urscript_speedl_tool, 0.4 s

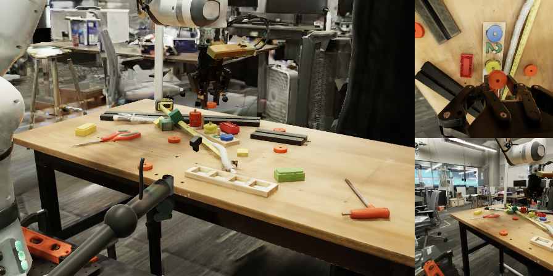R 9 335 1389, 1 100 2, -82 2 -57, 35. Camera 437, 0 30 95, 100 0 0

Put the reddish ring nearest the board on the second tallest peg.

speedl(in_tool([-0.057, 0.001, 0.016, -0.01, 0.00, 0.00]), a=5)
rq_move(217)
